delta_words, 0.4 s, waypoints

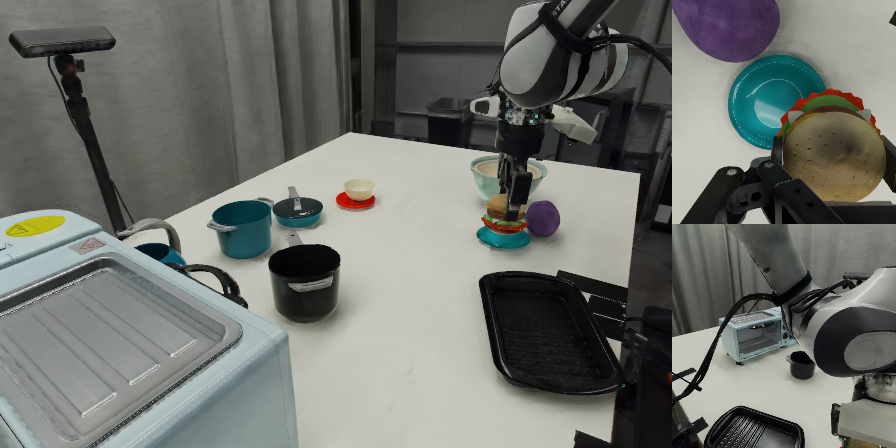R 308 360 746, 1 100 1, -14 1 -99, 65. Camera 445, -1 45 89, 100 3 0

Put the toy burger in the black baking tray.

R left 10 up 20 near 90 cw 1 tipleft 1 close 39
